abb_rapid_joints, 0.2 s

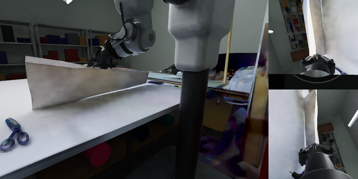R joints 34 14 -141 111 -12 -5 59, 394 -245 159, 82 53 -20, 27 -5 96, 9. L joints 37 29 79 -135 2 31 -64, 248 469 252, 92 18 -34, -36 11 -93, 9. Camera -350 724 297, 73 -64 -24, -66 -75 0
T_ROB_R: MoveAbsJ [34.4,13.7,-141.2,110.6,-11.7,-5.3,58.8], vmax, fine, tool0;
T_ROB_R: g_MoveTo 8.8;
T_ROB_L: MoveAbsJ [37.2,28.5,78.6,-134.7,2.1,31.2,-63.9], vmax, fine, tool0;
T_ROB_L: g_MoveTo 8.9;

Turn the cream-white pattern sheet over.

T_ROB_R: MoveAbsJ [23.2,19.0,-136.8,106.8,-8.8,-6.9,64.3], vmax, fine, tool0;
T_ROB_R: g_MoveTo 0.0;
T_ROB_L: MoveAbsJ [36.2,20.5,85.1,-129.1,-1.8,30.7,-69.5], vmax, fine, tool0;
T_ROB_L: g_MoveTo 0.0;
